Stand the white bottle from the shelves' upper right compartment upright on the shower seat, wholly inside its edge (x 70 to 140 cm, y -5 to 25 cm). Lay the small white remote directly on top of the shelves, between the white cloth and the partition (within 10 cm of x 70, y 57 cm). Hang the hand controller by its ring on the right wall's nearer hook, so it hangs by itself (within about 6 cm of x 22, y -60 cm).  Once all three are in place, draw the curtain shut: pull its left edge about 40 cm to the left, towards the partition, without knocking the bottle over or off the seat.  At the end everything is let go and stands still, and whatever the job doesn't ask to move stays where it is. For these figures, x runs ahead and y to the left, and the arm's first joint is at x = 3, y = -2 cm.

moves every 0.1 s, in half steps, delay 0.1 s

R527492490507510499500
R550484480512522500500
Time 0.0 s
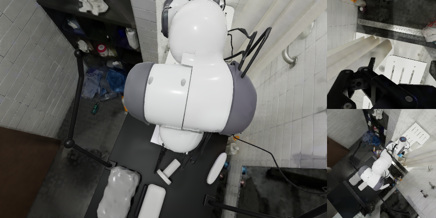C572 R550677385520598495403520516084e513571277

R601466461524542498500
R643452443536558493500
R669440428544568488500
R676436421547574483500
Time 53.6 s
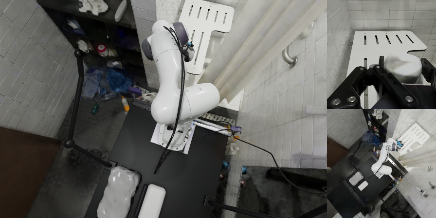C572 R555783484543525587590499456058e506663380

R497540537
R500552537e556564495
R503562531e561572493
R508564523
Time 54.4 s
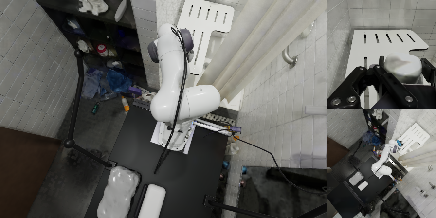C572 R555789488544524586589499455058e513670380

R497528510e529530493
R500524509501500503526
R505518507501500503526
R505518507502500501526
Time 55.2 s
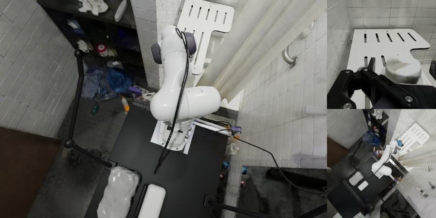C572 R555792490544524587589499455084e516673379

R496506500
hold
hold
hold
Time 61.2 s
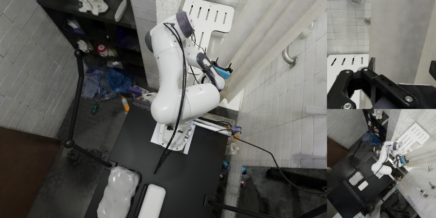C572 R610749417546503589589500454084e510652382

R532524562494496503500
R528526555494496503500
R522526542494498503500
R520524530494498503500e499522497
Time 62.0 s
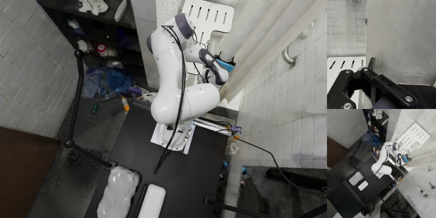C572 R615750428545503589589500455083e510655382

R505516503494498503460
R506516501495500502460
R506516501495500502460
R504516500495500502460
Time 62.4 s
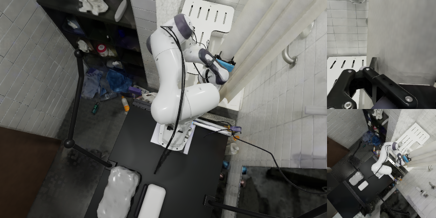C572 R616751429544503590590501456080e510656382

R502516497495500502490
R501514494
R498514495
R498514495
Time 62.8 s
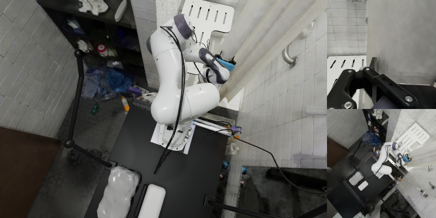C572 R616751429544504590590501456080e510656382

R498514495
R497514494
R497514494
R497514494
R497514494
R488514493
R478514494
R453514494
R428514493
R402514495
R383514496
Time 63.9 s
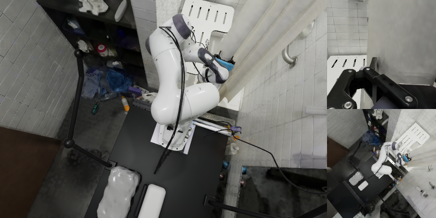C572 R613751430543504590590500457080e508656382

R371512500
R369512504496504502490
R369512508496506502490
R370512511495506502490e446440481
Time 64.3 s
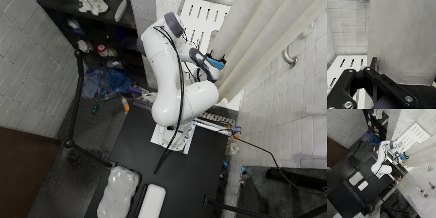C572 R598751432542503591591500458079e499652380

R367512516495506502490
R366512518495504502490
R364510517495504502490
R366510518495504502490
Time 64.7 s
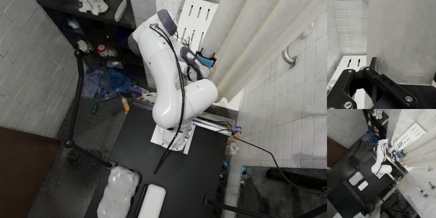C572 R582751437543503590590501457080e491646377

R366510518494504499490
R366508518494502499490
R366508521494502499490
R370506523
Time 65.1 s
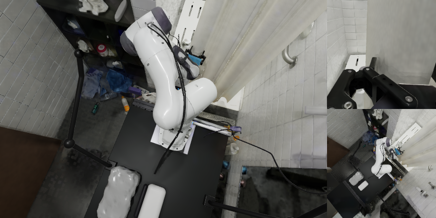C572 R564752441543504590590501457080e486640374

R376502524
R380500526497506498460
R382496525498506499460
R384494526498506499460
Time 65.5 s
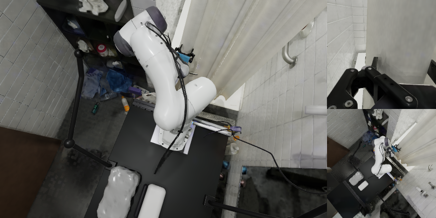C572 R546754445542506590591501458073e481637371

R389480529502506497460
R390474532504506498460
R401474529502508497460e494470490
R409474527502508497460e498474492
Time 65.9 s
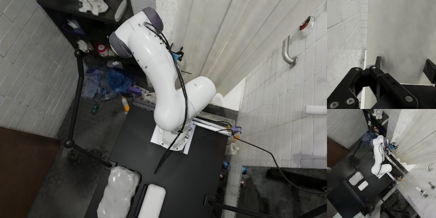C572 R527756450541507591591501459067e478635368

R435474518502508497490
R458474513502508497490
R483474506502508497490
R497474501502508497490
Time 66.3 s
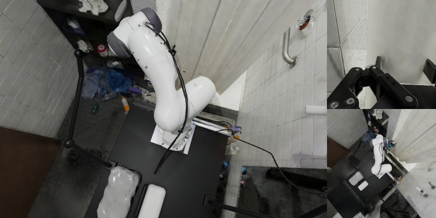C572 R517756454541507591591501459066e477634367

R504474498502508497490
R505474496502508497490
R505474496502508497490
R505474496502508497490
R507474495502508497490
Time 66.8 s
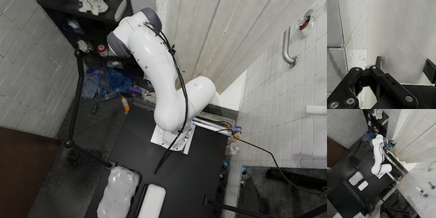C572 R516756454541508591591501459066e477634367

R509474496502508497490
R513474498504508498490
R516474500504506498490
R515474502505504496490
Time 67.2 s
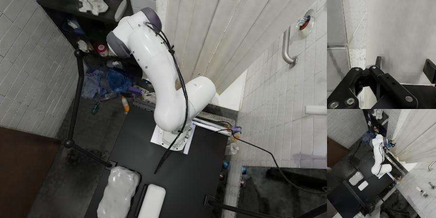C572 R515755453543508590590500457066e477634367

R516474504504504498490
R513474505505502498490
R508474507505502498490
R502474508506500497490
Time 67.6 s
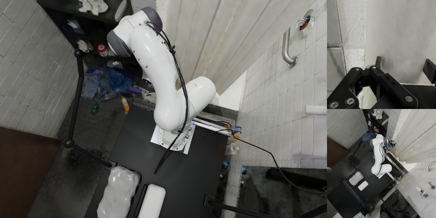C572 R517755452545509589589500455066e477633368

R500476509506500497490
R497476510506498497490
R497476510506498497490
R497476510506498497518
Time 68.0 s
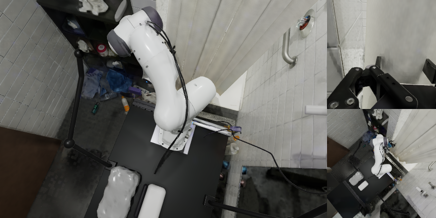C572 R518755452545509589589499455066e478633368

R497476510506498497518
R497476510506498497518
R490506501498496503512
R483556470486494508500
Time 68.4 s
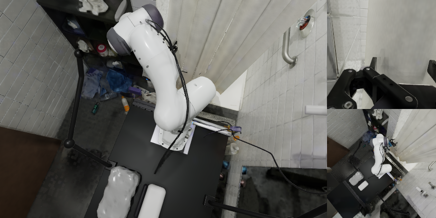C572 R520744456547498588588499453082e478630367

R482582451483492509500
R485580434486492508500
R487570426489494507500
R488562424492494509500
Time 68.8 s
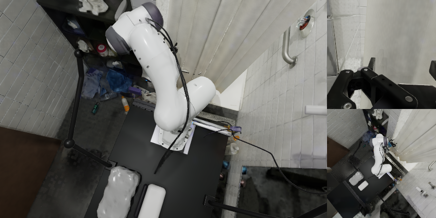C572 R519745451547501588588498453084e478628366

R490552425493494508500
R488548440495494509500
R490544453495496509500
R490542469495496509500
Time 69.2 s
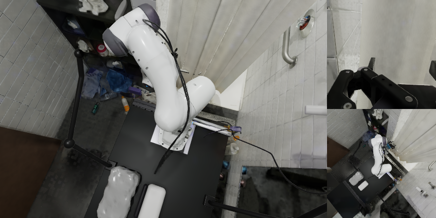C572 R519747442546502589589497454084e475628365

R490542481495498509500
R490542485497498510500
R491542488497498510500
R489544487495496509500
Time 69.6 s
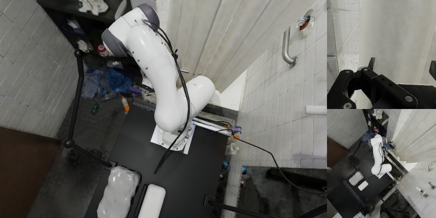C572 R519747441546502589589497454084e475627364

R489546487495496509500
R492544491496496507500
R496538495497498505500
R499530502
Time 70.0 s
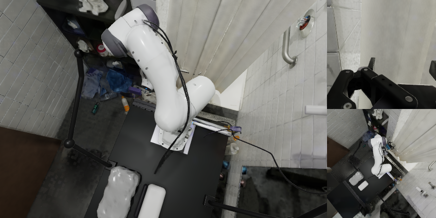C572 R518749438545504589589500455084e474628364

R498522508
R497512510
R497506510
R499500506
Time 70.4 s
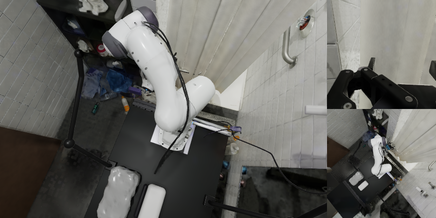C572 R518752439545505589589500455084e474630364

R500498504
R501496503
hold
hold
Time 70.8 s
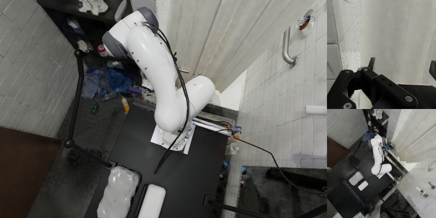C572 R518753439545505589589501455084e474631364

hold
hold
hold
hold
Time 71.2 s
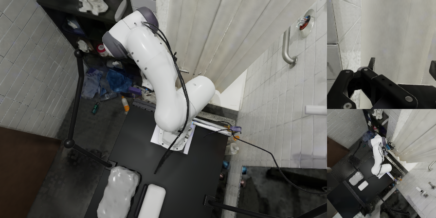C572 R518752440545505589589500455084e474631364

hold
hold
hold
hold
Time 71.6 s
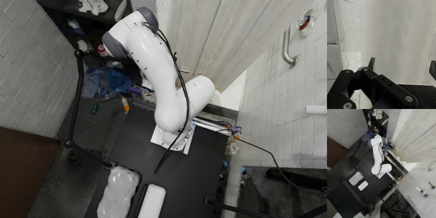C572 R518752440545505589589500455084e474631364

hold
hold
hold
hold
